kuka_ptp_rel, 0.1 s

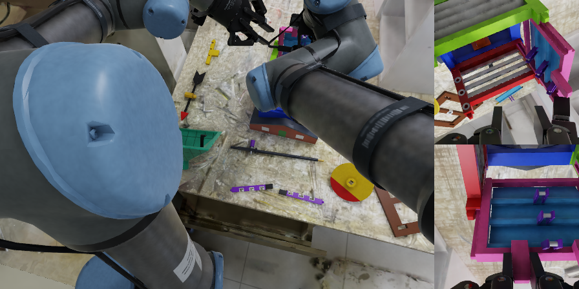R joints -54 -111 -104 -29 69 -144, 675 -41 305, 54 -4 -84, 8 100 0, 15. L joints -77 -106 -102 -64 47 -55, 614 80 340, 14 -67 -73, 90 -22 38, 27. Camera 91 7 885, 36 21 -91, 23 -96 -13

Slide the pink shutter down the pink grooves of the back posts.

R: PTP_REL {A1 0.00, A2 -0.19, A3 -0.13, A4 0.31, A5 0.00, A6 0.00}
R: GRIP(0.0)
L: GRIP(27.5)
